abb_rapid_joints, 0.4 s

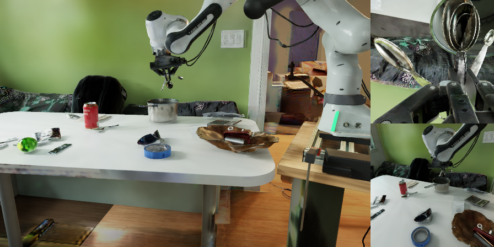R joints 28 41 -23 -82 -29 126 85, 761 11 231, 22 -58 -78, 86 50 -13, 14. Camera -30 1141 352, 51 -83 -25, -85 -52 0
MoveAbsJ [27.9,41.1,-22.9,-82.5,-29.2,125.9,85.1], vmax, fine, tool0;
g_MoveTo 13.9;

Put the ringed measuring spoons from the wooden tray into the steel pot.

MoveAbsJ [21.6,51.8,-20.4,-67.0,-27.4,126.8,75.1], vmax, fine, tool0;
g_MoveTo 0.0;
